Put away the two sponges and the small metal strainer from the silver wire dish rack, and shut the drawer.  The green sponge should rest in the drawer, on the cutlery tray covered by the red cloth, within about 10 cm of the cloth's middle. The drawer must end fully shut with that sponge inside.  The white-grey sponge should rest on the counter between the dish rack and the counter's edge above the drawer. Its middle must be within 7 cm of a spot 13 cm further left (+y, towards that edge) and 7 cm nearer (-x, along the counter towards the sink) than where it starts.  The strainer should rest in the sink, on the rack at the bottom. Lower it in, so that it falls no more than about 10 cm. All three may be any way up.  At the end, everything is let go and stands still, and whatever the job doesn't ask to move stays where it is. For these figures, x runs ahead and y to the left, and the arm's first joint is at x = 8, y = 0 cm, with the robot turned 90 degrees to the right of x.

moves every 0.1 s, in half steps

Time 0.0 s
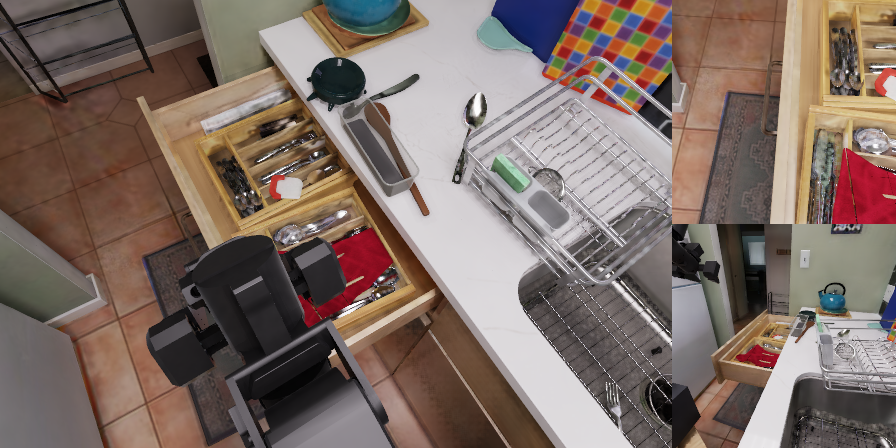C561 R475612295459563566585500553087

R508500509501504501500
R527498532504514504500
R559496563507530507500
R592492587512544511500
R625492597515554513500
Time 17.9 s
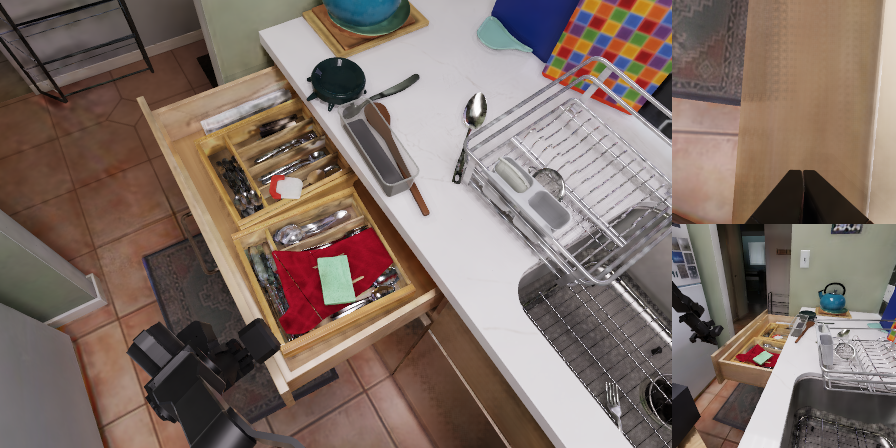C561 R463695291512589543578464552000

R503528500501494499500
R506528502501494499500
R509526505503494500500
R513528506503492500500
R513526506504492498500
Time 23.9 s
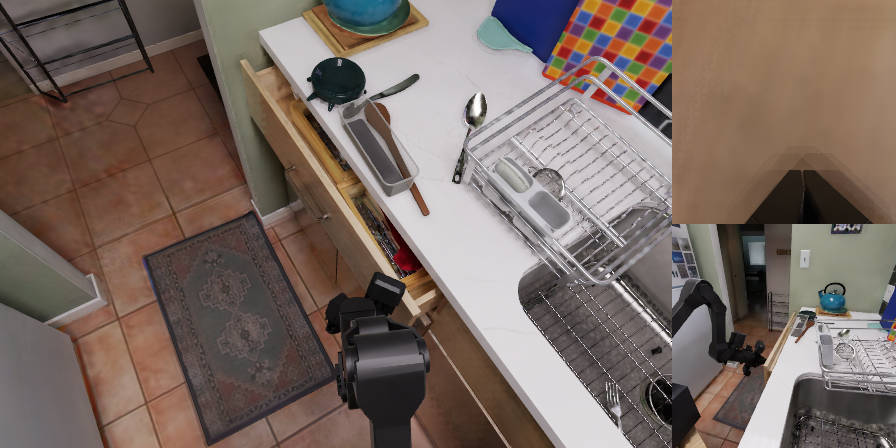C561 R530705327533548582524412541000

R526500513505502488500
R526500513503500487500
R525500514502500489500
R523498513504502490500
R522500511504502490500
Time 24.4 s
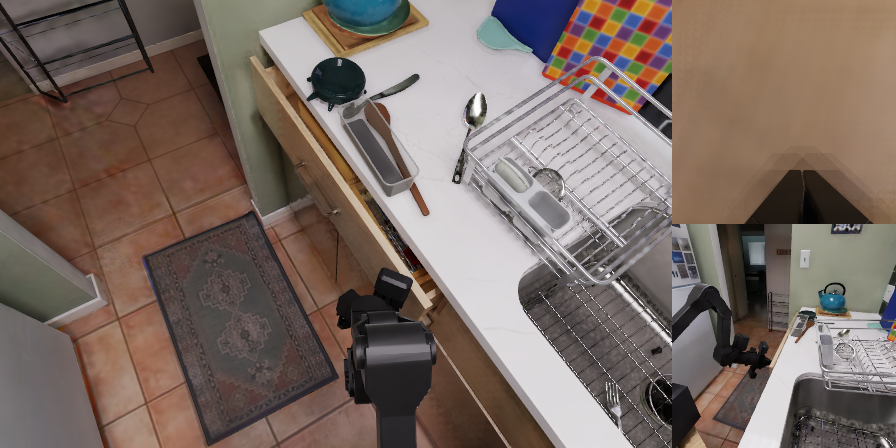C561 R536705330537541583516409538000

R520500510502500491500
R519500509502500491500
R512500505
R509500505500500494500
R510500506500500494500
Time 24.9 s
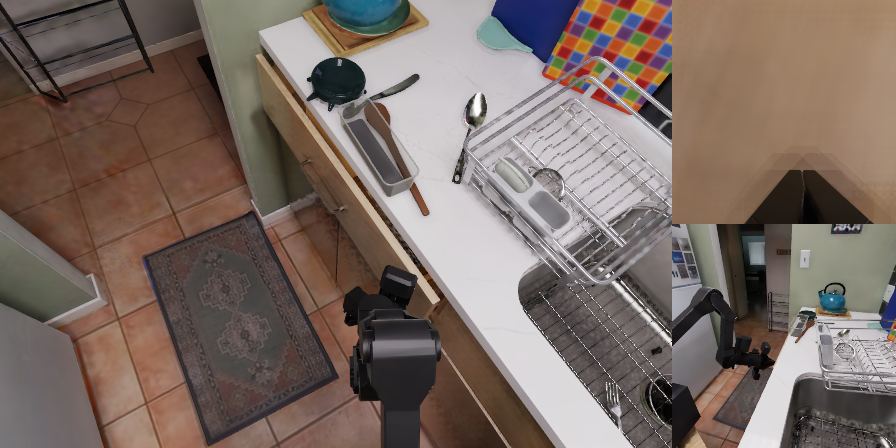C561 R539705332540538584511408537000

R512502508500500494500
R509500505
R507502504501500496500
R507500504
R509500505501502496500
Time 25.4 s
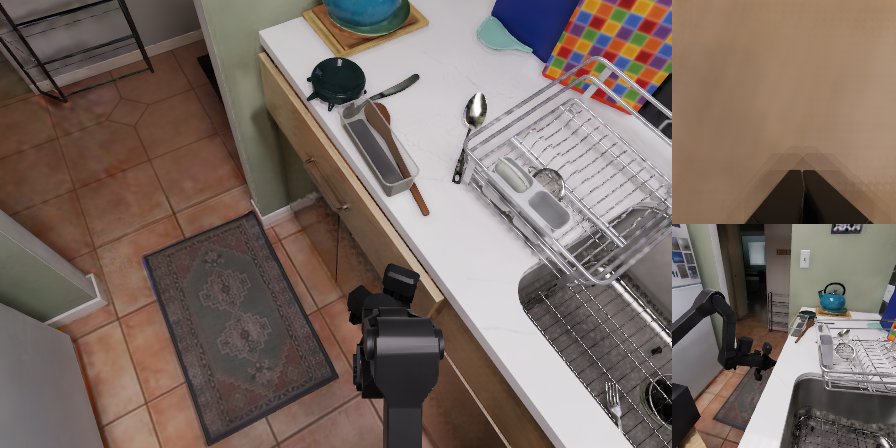C561 R541705333541536584507407536000

R507500504
R506500505501500496500
R506500505
R507502504500500497500
R507500504
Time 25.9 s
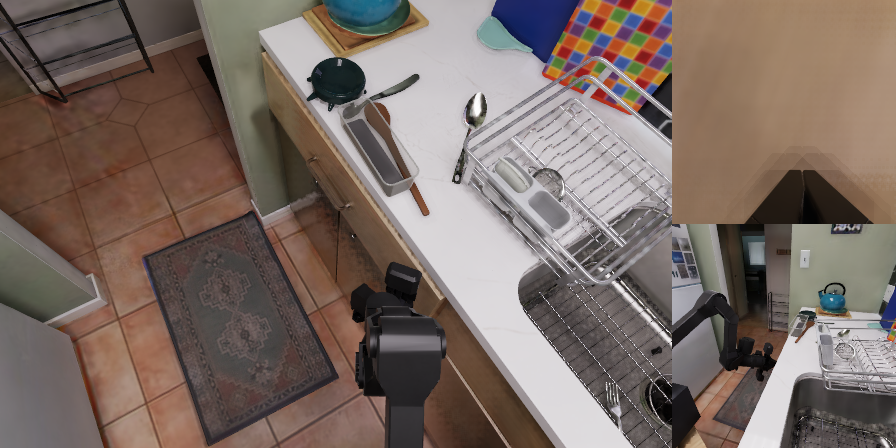C561 R543705334543534584505407536000

R507500504500500497500
R507500504501502496500
R507502504
R506500505
R507500504500500497500
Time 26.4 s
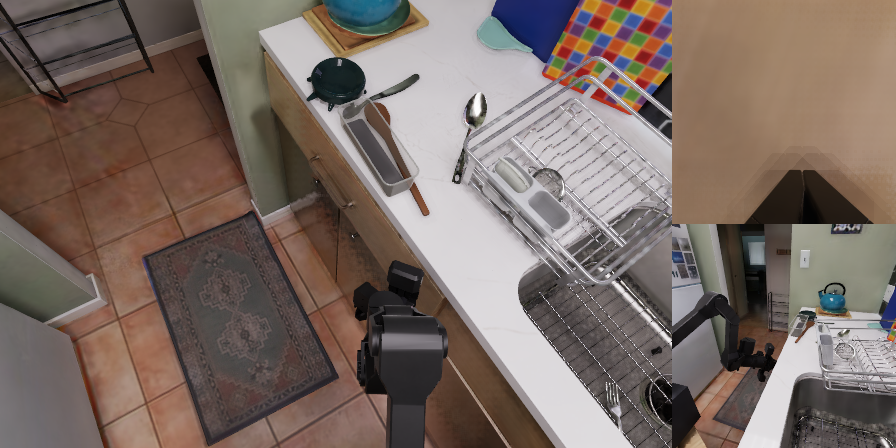C561 R545705335544533583504406535000

R507500504
hold
hold
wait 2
R493496496497498500500
R484492488494496500500
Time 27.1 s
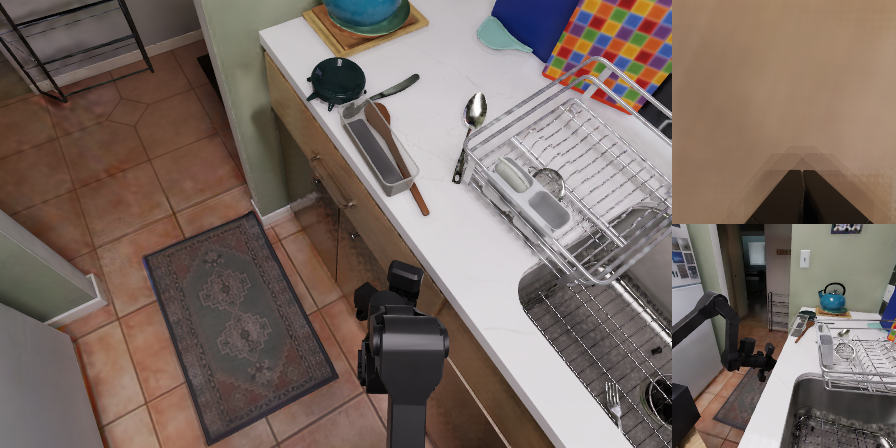C561 R545705335544534583502407536000

R478492483492494500500
R474492485490494502500
R476492484490494502500
R479496487493494502500
R485488490493494505507
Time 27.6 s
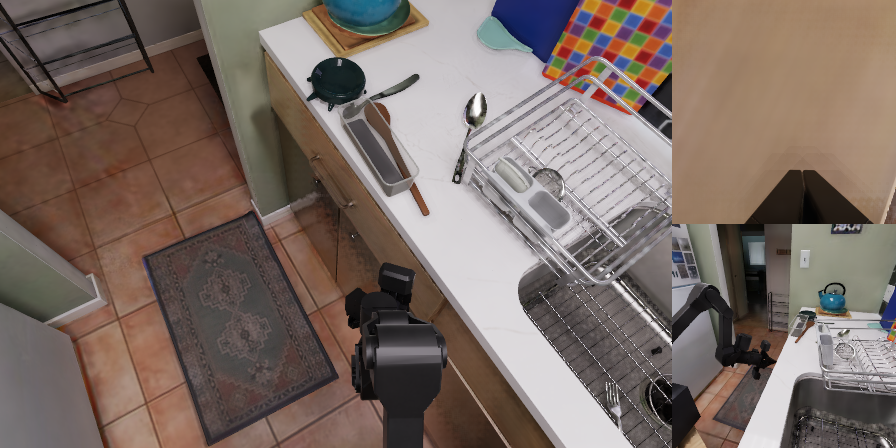C561 R539702331539540583501410543000

R487478491489494509507
R488476489486492509506
R487478488486492509500
R491484492491494508500
R493482493489494509505
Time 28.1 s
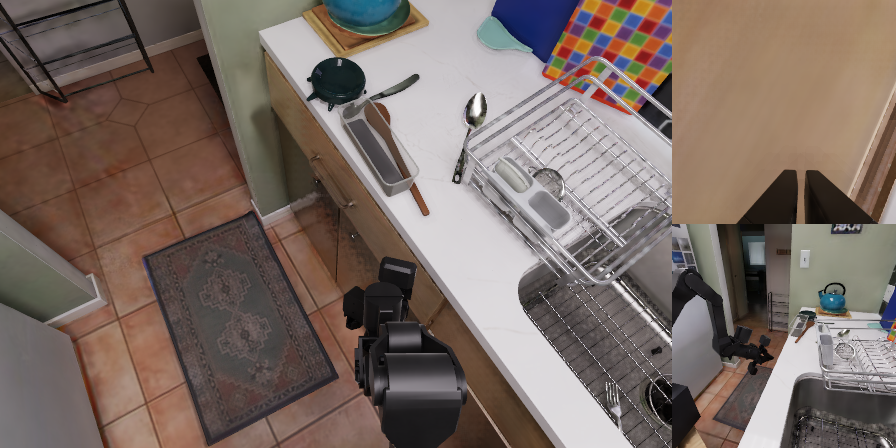C561 R537697329531550581505414551003

R494476495488496513505
R493474493485496516500
R494476495487496515500
R496474496487496515500
R497472495487496515500
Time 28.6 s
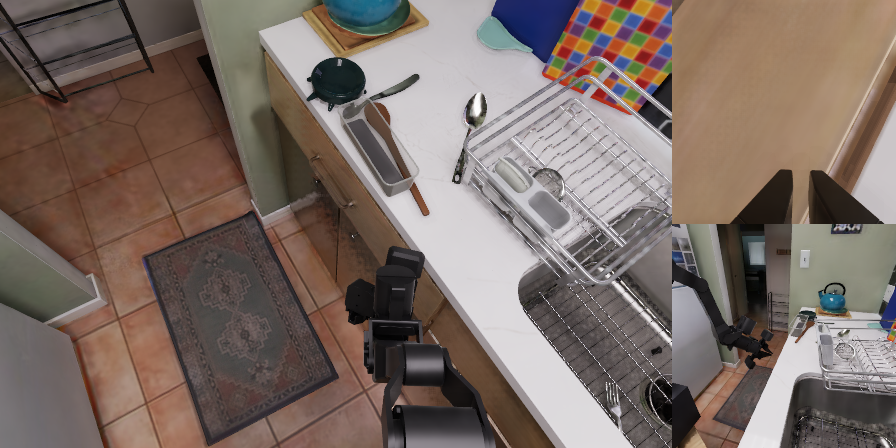C561 R536690328522563575514422561006

R494470495485496516500
R495476493488496513500
R497476495488498516505
R495476493487498518505
R494472495487500518500
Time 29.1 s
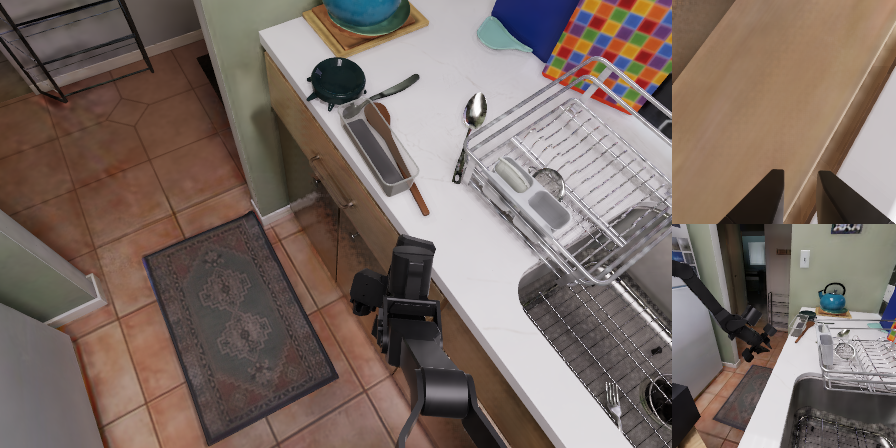C561 R535684327511573567523432570011

R494478495490500515500
R497478495490500515500
R496474496487500518500
R496470496486500519500
R496478496490500515500
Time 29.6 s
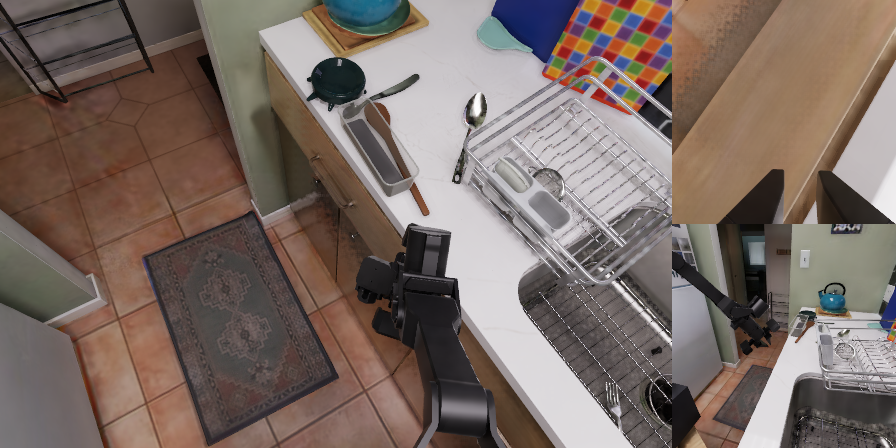C561 R534678326501580560532443576011

R495478493490500515506
R494476495487502518506
R494470495487502521500
R496480496491502516500
R497492497496500507500
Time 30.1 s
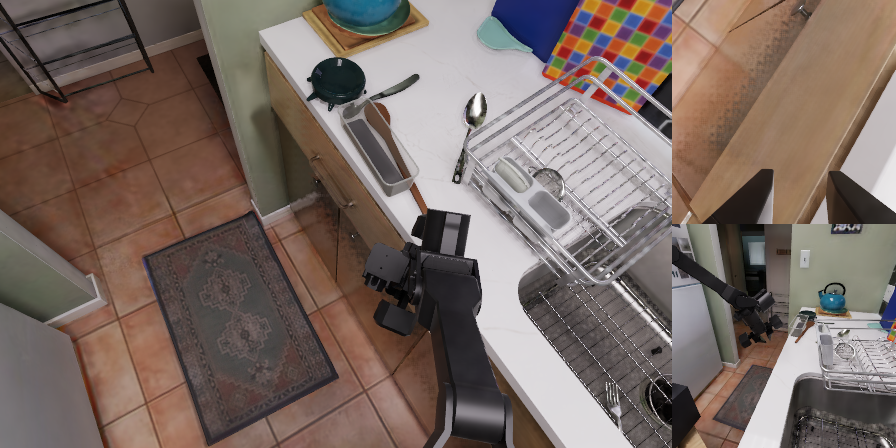C561 R533672325490585552541456580018

hold
hold
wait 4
R507496507501502501500
R523482523503508505500
R548460545509518511500
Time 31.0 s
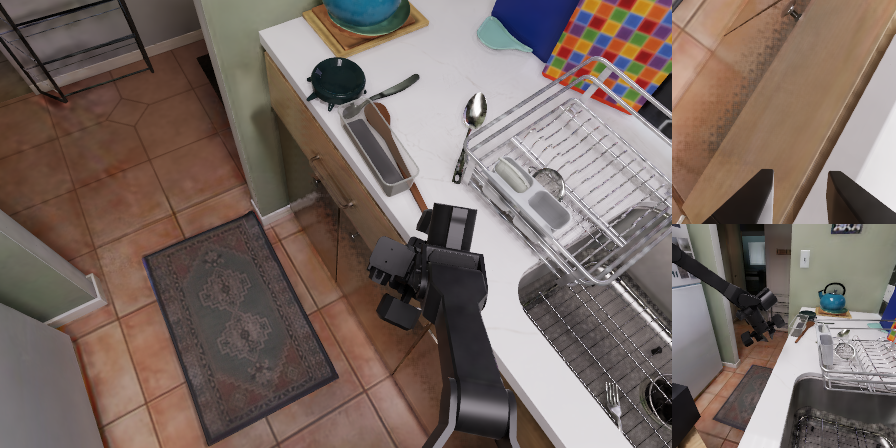C561 R536670328490584554544455578018

R573442562514526515500
R595428571518530519500
R612418570520532520500
R621416562521532521500
R623416548520530520500
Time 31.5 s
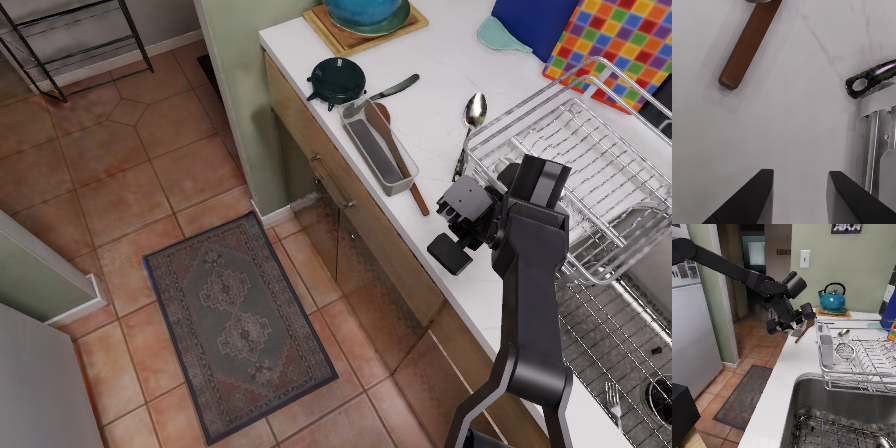C561 R562652345494573568570454555018

R617422534519528517500
R605432521516524515500
R580450512513516512500
R547470504507510507500
R517488502503504503500
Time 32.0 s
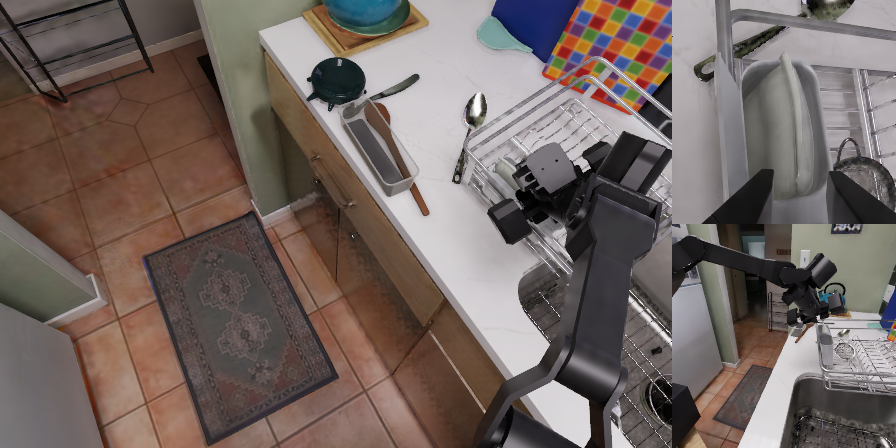C561 R582640349499564577582457538018

hold
hold
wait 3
R501506511
R502514518501502501500
R500520524
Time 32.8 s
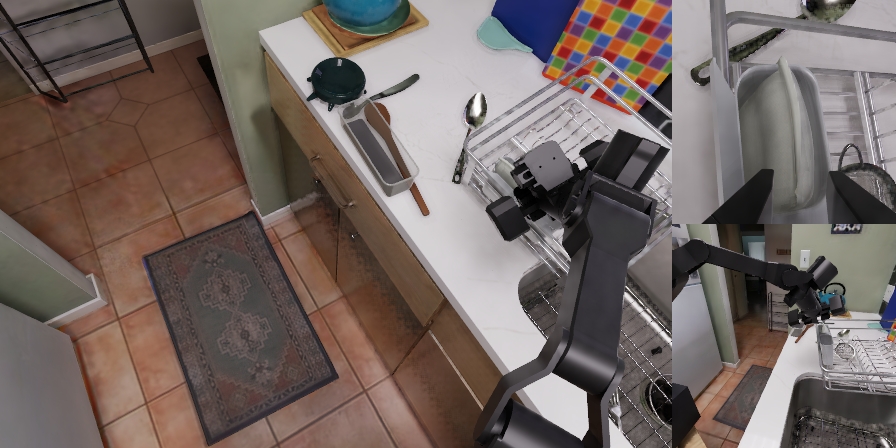C561 R582642351499564577583457537018

R500520524
R501514517
R500512518499502501500
R500514521
R501518523
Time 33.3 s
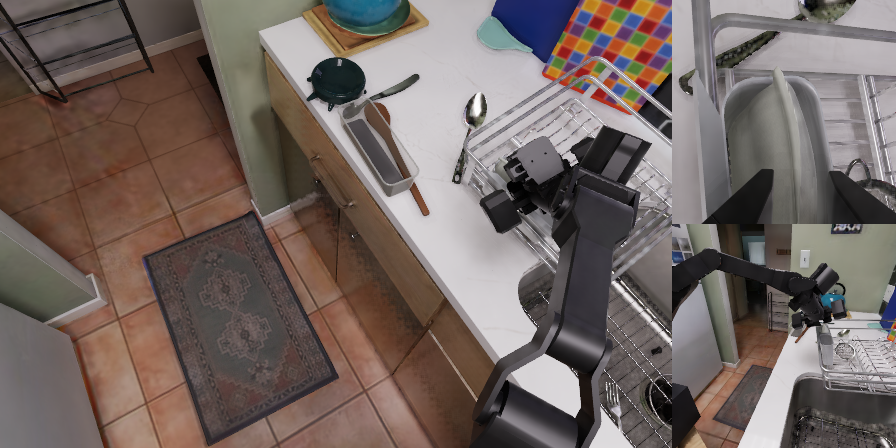C561 R582646356499564577583458536018

R500516518
R500512518501502501500
R501512517
R501514517
R500512516
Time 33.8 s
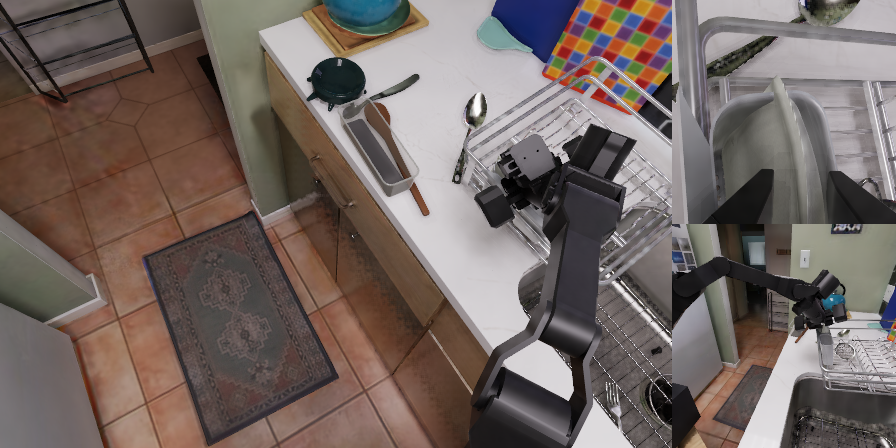C561 R582649361500564577584458535018

R498510514
R499512513500498500500
R500508508500498500495
R500504503500498500495
R497502500500500500495
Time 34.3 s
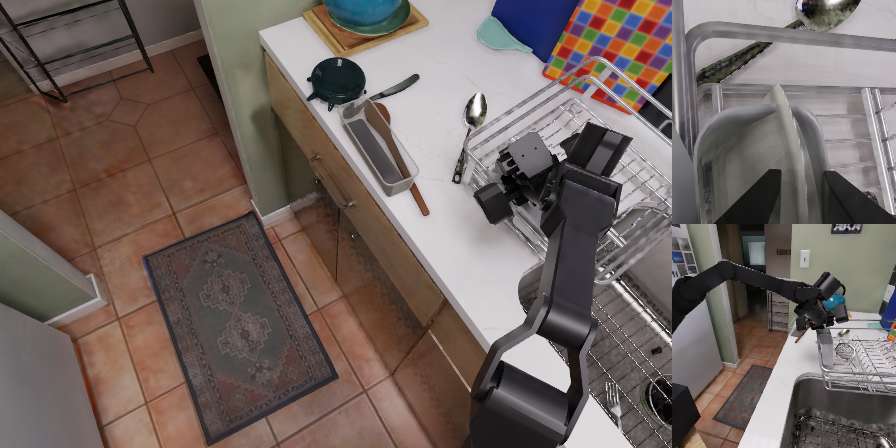C561 R583651363499563577584458535013

R497504500499500501495
R500504500499500501495
R499500501500500500495
R499502499500500500495
R500502500500500500495
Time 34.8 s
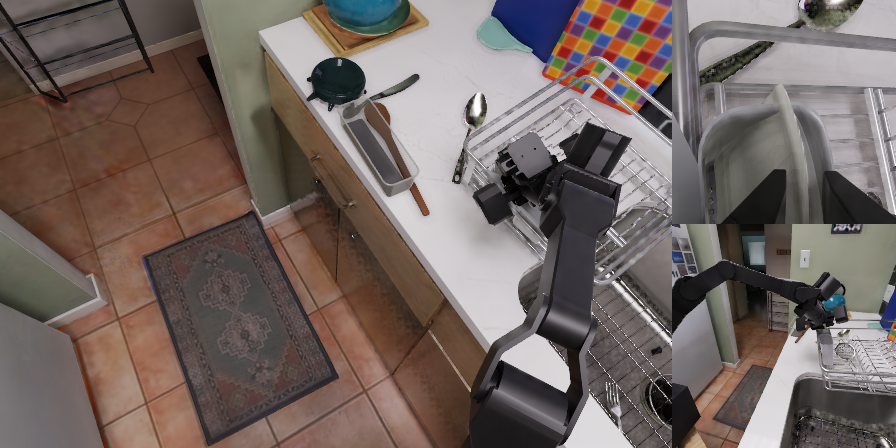C561 R582651363499563577583458535010

R499494499500500500508
R497484497
R497478497
R498476496
R500470494
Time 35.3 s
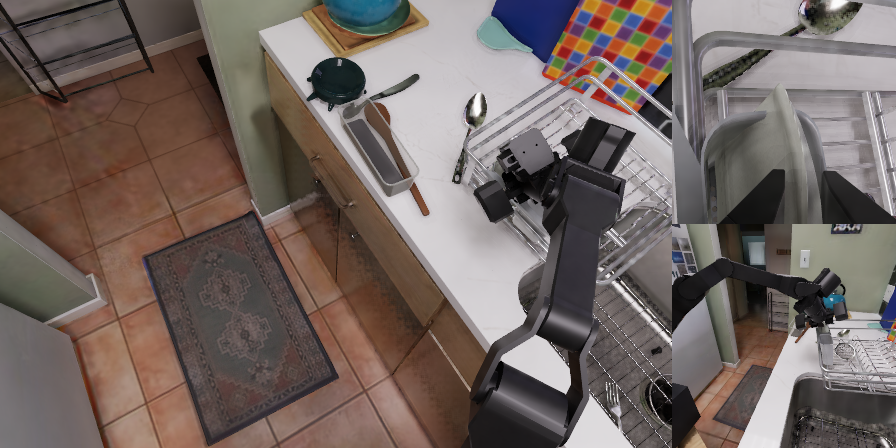C561 R582648362499564577584459536011

R500466494504500498500
R497466495
R498476496
R497472497
R498470496
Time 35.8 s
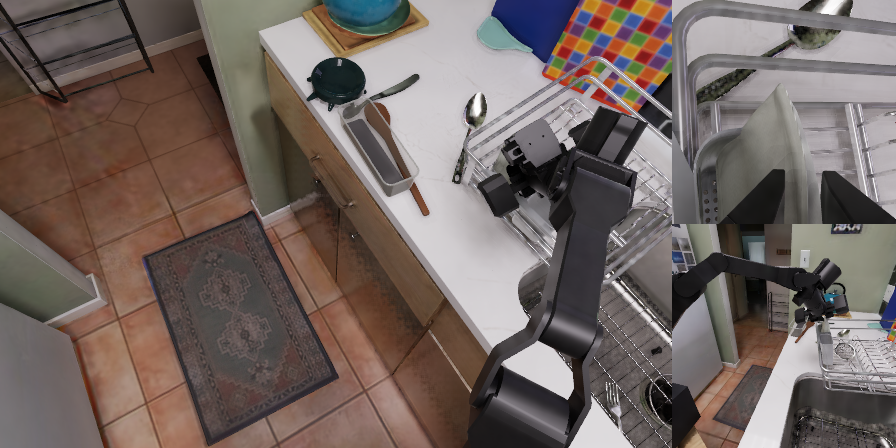C561 R581642361499563577583458536011

R500466494503500497500
R498464493
R498464493
R498464496
R500474497
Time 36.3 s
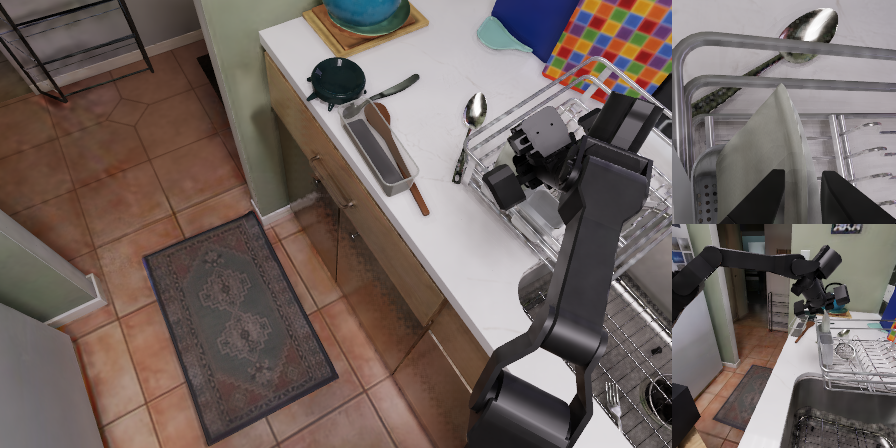C561 R581634360499563578583457535011

R498474496504500498500
R498470496
R498466493
R498464493
R497464495
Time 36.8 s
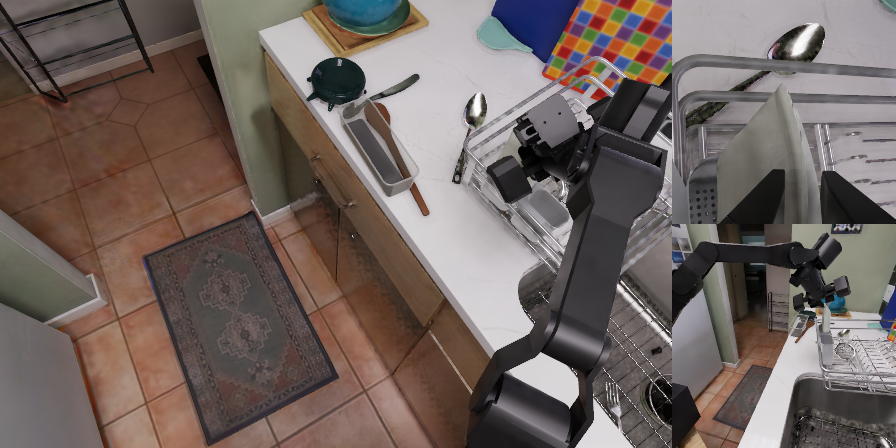C561 R580627359500562579583456535011

R497466495504500498500
R500466494
R498480496
R500486497
R501496499
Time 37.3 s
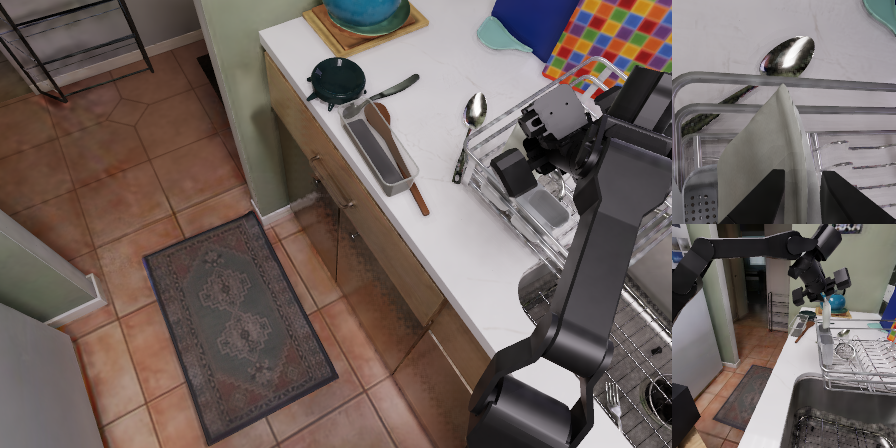C561 R580622358500560580582455534011

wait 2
R494500489499504504500
R488502481498508509500
R486504477498508511500
R484506475498508511500
R486506474498508511500
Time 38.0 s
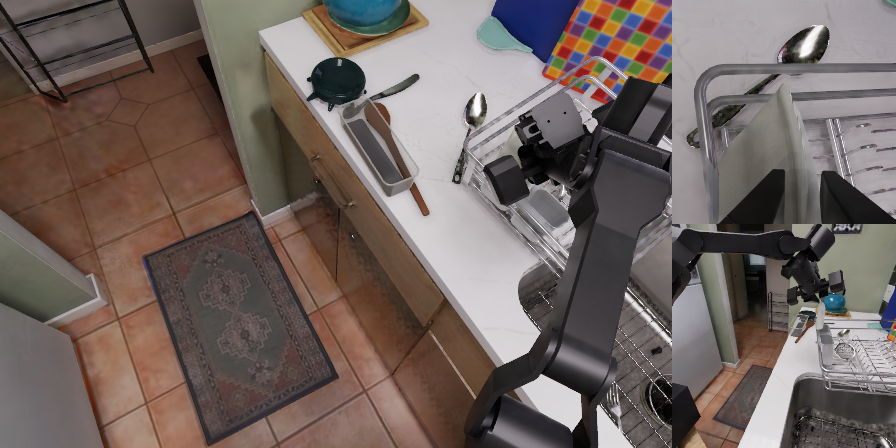C561 R577624353500562578587462530011

R490502481499506507500
R490502481499506507500
R487504478499508510500
R484506475498508511500
R486504474498508511500
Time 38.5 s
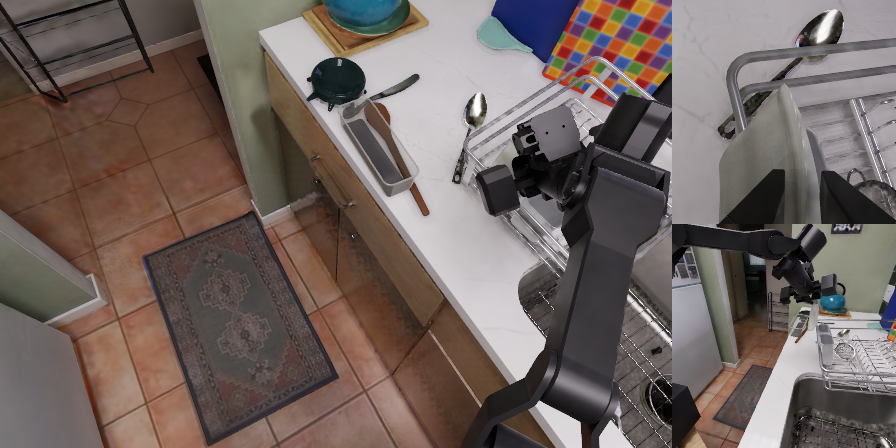C561 R574624348500563577592470525011

R486504474499508510500
R486504474499508510500
R491502484499506507500
R492502485499506507500
R489502479498508509500
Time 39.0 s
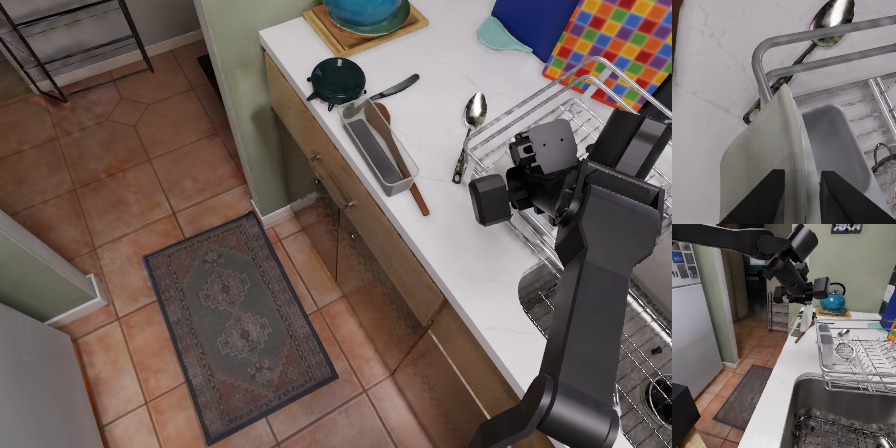C561 R571625342500564577595477520011

R486504474498508511500
R484504475498508511500
R486508474498510511500
R487504478499508510500
R487508478499510513500
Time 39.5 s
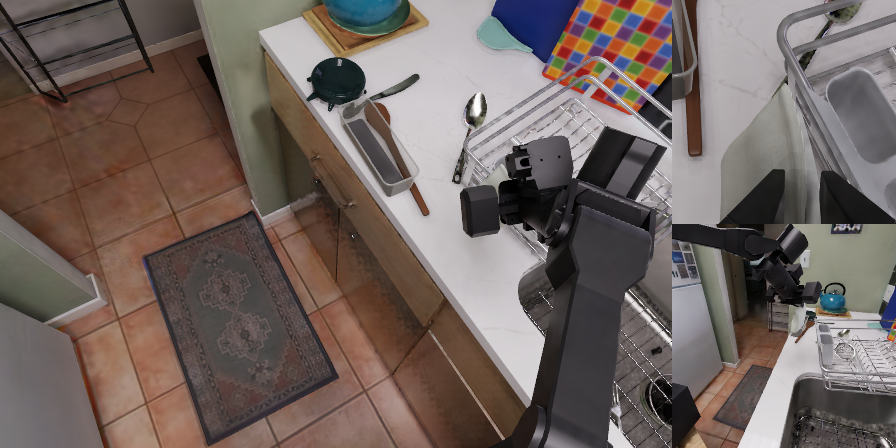C561 R567627337500566575598486513011

R489510477500514516500
R490512475500516516500
R490510478501514514500
R493512481501516517500
R495516479501518520500
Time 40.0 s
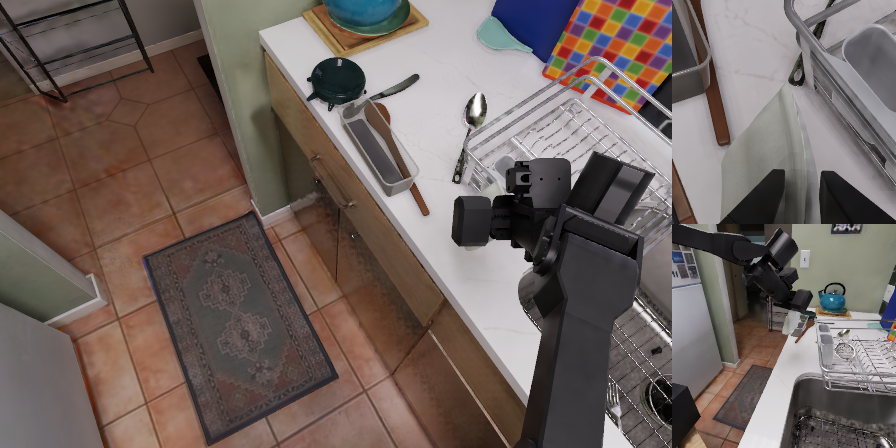C561 R564630331500566575600500499011

R498516482501518520500
R498520485503520521500
R499522486504522525500
R499518489504518520500
R504516490504518520500
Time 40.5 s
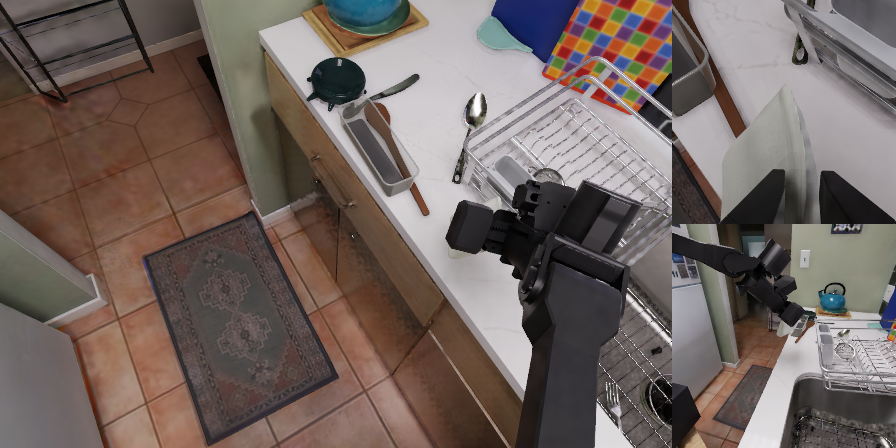C561 R564635327502564577597518482011

R504522490504522522500
R504518493502518518500
R504518496505518518500
R507520495507520522500
R505520497505516518500
